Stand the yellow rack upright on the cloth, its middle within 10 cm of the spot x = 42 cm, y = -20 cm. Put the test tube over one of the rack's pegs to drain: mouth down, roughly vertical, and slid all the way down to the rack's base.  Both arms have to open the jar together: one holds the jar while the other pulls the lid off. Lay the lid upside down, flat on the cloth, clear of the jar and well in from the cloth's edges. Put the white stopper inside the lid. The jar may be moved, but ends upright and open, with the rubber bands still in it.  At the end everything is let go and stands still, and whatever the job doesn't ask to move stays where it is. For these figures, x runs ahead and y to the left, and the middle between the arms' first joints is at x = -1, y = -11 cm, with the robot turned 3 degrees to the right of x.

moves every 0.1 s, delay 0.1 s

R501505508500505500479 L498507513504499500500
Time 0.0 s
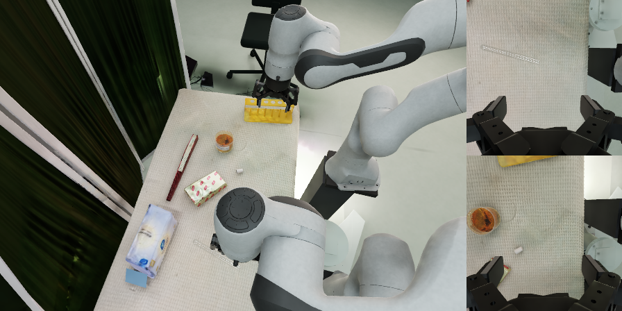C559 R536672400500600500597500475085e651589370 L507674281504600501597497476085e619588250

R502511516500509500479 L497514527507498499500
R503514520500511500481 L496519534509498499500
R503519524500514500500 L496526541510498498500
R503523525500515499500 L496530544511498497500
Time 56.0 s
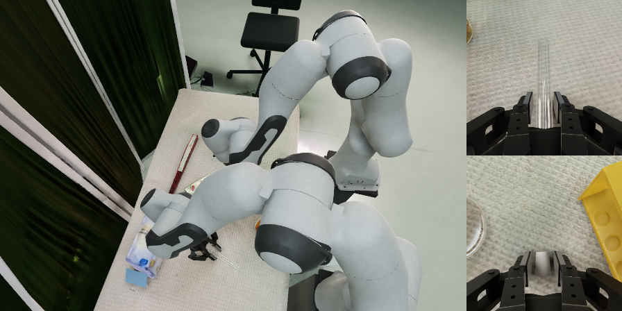C559 R510746381530595507522500403019e568597374 L487746296556576468451500413022e530611288

R500500500501500500487 L500499499500500500481
R500500500501500500486 L500499499500500500481
R500500500501500500486 L500499499500500500481
hold
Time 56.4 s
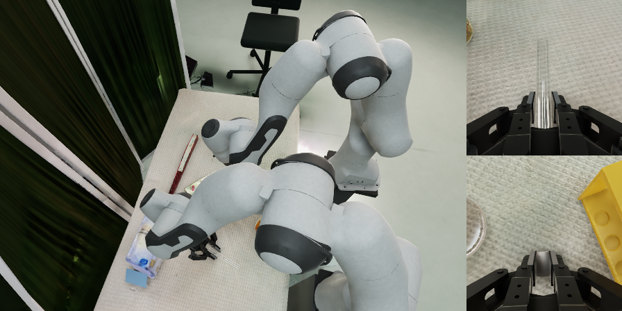C559 R510746380530595507523500403013e568597374 L487746296556576468451500413019e530611288

hold
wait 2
R500483503 L501483501
R500467505 L501466502
R503462517 L504454509500496499490
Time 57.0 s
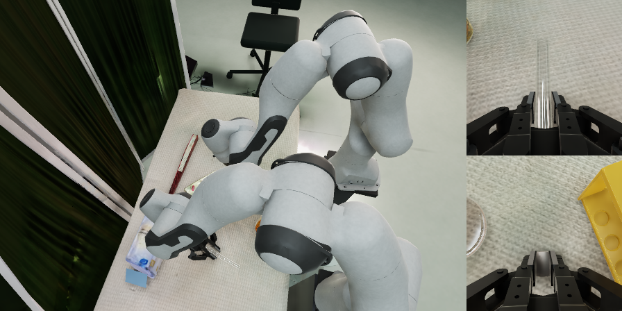C559 R510745381530595507523500403013e569596374 L487745296556577469451500413019e531610288

R505462529 L506447515500493497490
R507469538 L508448520501491497490
R510481545 L509455526501489496490
R511491549499497499490 L511462531501487495490
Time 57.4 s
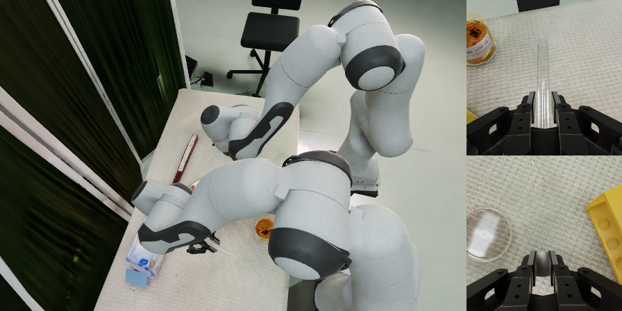C559 R510735388530595507520501402013e575592377 L487730300559576474458502409019e535605285

R511497551499496499490 L512467533501486494490
R509503547499496499490 L511469534501486493490
R506508542500496499490 L510468535500485493490
R504511536500496500490 L509468534500485493490
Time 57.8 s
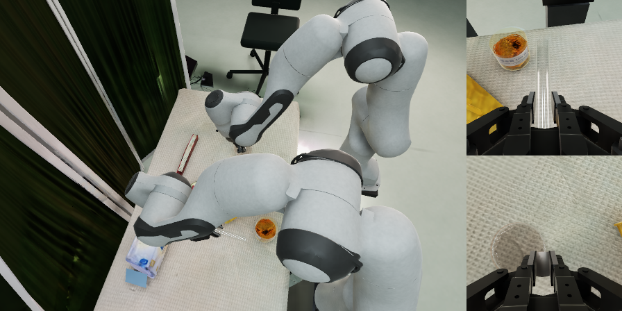C559 R513734401531595506521500402013e577591380 L490720311566574485472505404019e537602284

R501515525500496501490 L509466534501485493490
R498518517500497501490 L510465534501485494490
R497521512500497500490 L510465533501485494490
R496522509501497500490 L510465533501485494490
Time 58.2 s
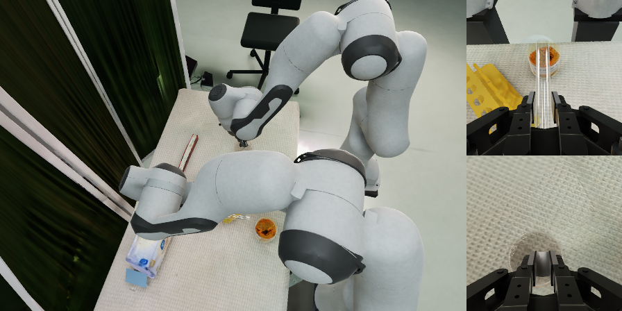C559 R515735408530595506521500402013e577591382 L493711322571570497488508401019e538601283

R495523507500496499490 L510465532501486494490
R495522507500497499490 L510468530500487494490
R495519506500497500490 L508476521500491495490
R493521506 L506485511482479494490
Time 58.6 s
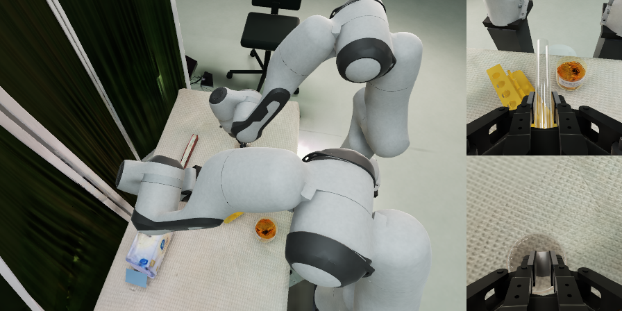C559 R516739408530595507521500402013e575593382 L495701332574567509503510401019e540599282

R493523505 L504493504464467492490
R493521505 L503497501451457490490
R494518504 L503499500445453489490
R494514504 L503499500443451489490
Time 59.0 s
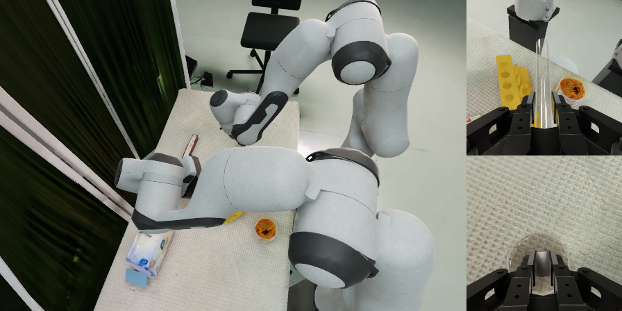C559 R516742409530595508522501402013e573594382 L495698334575566512536476410019e541598282

R493511504 L503500500443452489490
R492510503 L503500500458466491490
R492510503 L503500500458465491490
R493509503 L503501500454461491490
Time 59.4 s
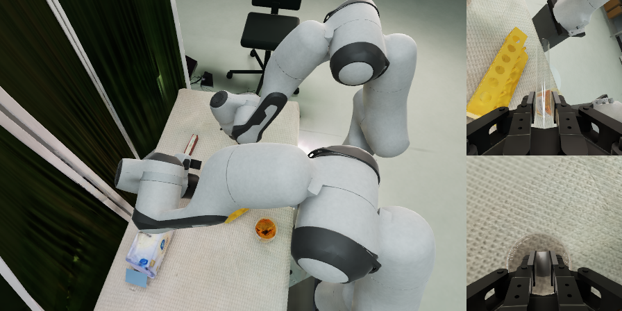C559 R516743409530595508522501403013e572595382 L495698334575565512564435458019e542598284

R494508503 L502501500446455490490
R495505502 L503502500443453489490
R497502500 L504502501442452488490
L503503501441451488490
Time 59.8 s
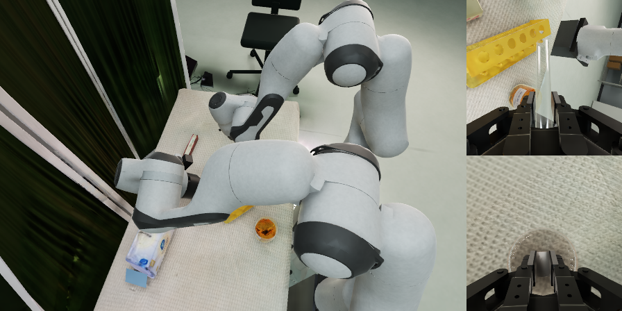C559 R514745410530595508524500403013e569596383 L495697334574566513561426527019e543598285

R500498498 L502504500443452488490
R501497498 L502504500458465491490
R502497499 L501505500457465491490
R502497499 L502504500453462490490
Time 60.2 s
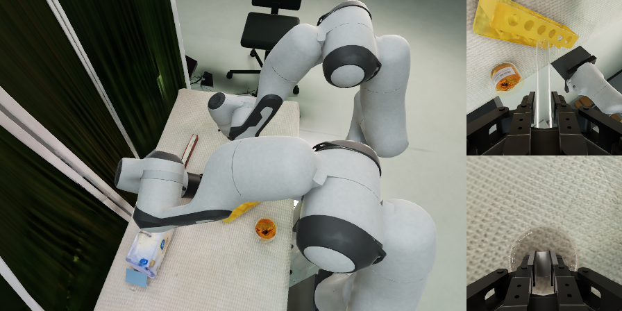C559 R513746410530595508524500403013e569597383 L496697334574566513528452583019e544598287

R502497499 L502504500446455489490
R502497499 L502510501461468492490
R502497499 L501515501477482495490
R502497499 L502518500489493496490
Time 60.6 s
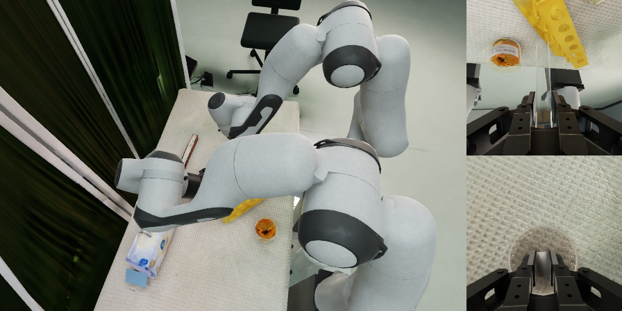C559 R513746410530595508524500403013e569597383 L496698334574565513489493599019e545598288

R502497499 L501517500494497497490
R502497499 L500517500496499498490
R502497499 L500516501
R502497499 L499515502
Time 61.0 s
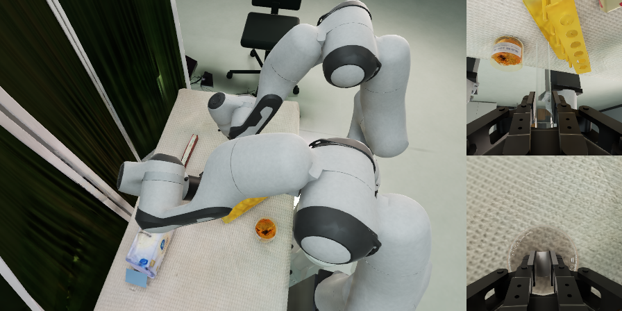C559 R513746410530595507524500403013e569597383 L496701333576564512485499599019e544600290

R502498499 L498515502
R503498499 L498516503
R503499499 L498514503
R503500500 L499512502
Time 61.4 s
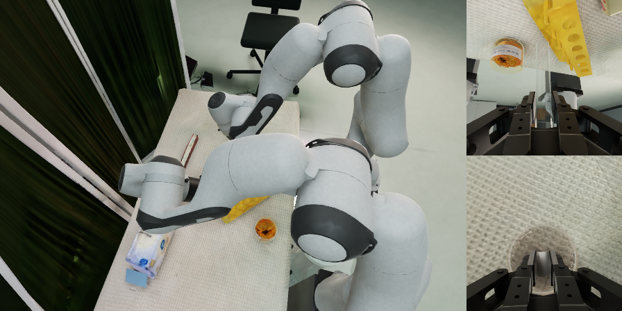C559 R513745410529595507524500403013e569596383 L496703333576564512485500599019e543601290

L499509502
L499508502
L499507503
L499507503
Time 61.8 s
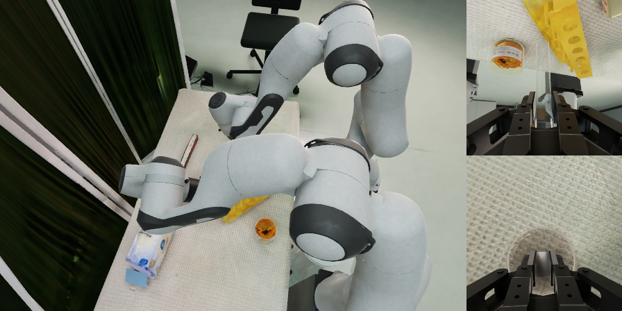C559 R514745410530595507524500403013e570596383 L496704333576564512484500599019e543601291

L499507502
L499505501
L498503500
L498501500
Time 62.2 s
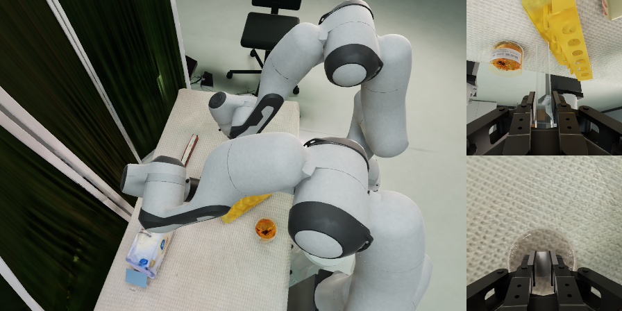C559 R514745410530595507524500403013e570596383 L497706334576564511485501599019e542602292

L498499500
L499498500
hold
hold
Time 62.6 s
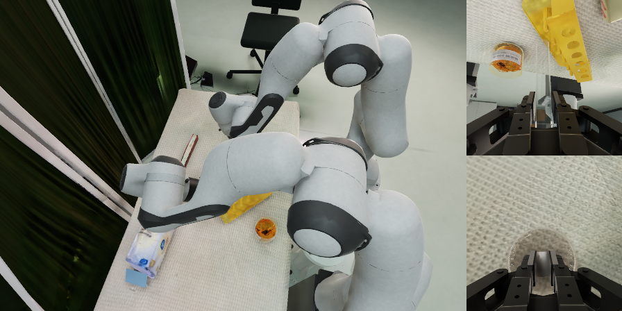C559 R514745410530595507524500403013e570596383 L496706334576565511485501599019e542602292

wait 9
L501504500
L500507500
L500508500
L499510501
L499512501
L498512502
